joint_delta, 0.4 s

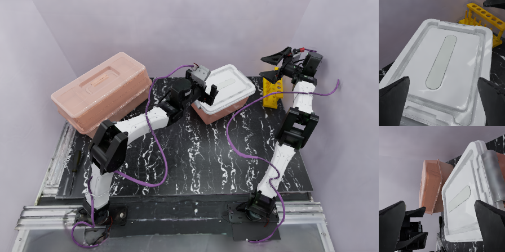R joints -26 139 131 -10 -69 59, 585 -399 258, 71 69 -13, 8 -26 -96, 91. L joints -44 120 97 20 -2 1, 471 -135 249, 74 -67 -5, -67 -74 -2, 91. Camera -153 -28 897, 54 -3 -84, -2 -100 2

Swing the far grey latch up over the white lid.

R499510502499495502499 L500458499468505493501
